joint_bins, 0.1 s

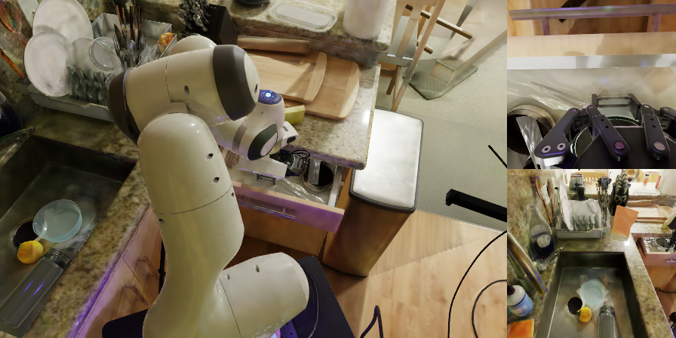R joints 4 35 -27 -129 37 156 -18, 456 -248 67, -2 -2 -100, 60 80 -3, 50. Camera -162 22 1003, 57 -21 -80, -33 -94 1

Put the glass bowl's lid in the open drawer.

126 129 131 127 132 133 125 30
